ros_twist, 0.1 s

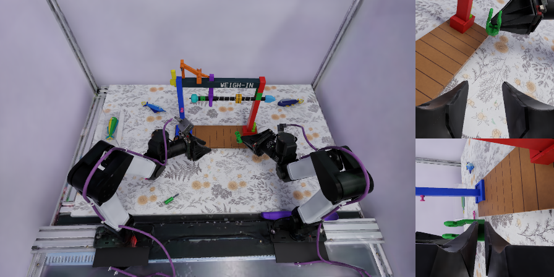R 347 -145 109, 83 50 -25, -8 -34 -94, 10. L 301 17 130, 42 -90 -10, -86 -43 27, 42. Camera -199 42 899, 57 -4 -82, -3 -100 2

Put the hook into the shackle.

right_twist: {linear: {x: 0.000, y: 0.000, z: 0.000}, angular: {x: 0.00, y: 0.00, z: 0.00}}
right_gripper: {position: 0.000}
left_twist: {linear: {x: -0.044, y: 0.134, z: -0.010}, angular: {x: 0.20, y: 0.26, z: 0.34}}
left_gripper: {position: 0.043}
